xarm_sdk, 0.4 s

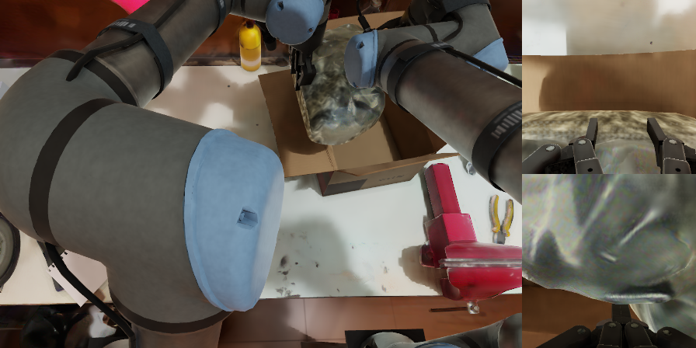R 607 -301 313, 22 -2 -98, 91 37 20, 1. L 613 -100 303, 0 0 -100, 99 15 0, 45. Camera 72 8 908, 44 -3 -90, -2 -100 2
right.set_servo_cartesian([606.5, -300.6, 313.5, 168.4, 5.5, 111.2])
right.set_gripper_position(9)
left.set_servo_cartesian([613.2, -100.4, 303.3, -179.8, -0.2, 98.8])
left.set_gripper_position(438)

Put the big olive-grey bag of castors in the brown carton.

right.set_servo_cartesian([608.8, -299.8, 315.6, 168.1, 5.1, 111.6])
right.set_gripper_position(6)
left.set_servo_cartesian([613.3, -110.8, 306.0, -180.0, 0.4, 98.6])
left.set_gripper_position(445)
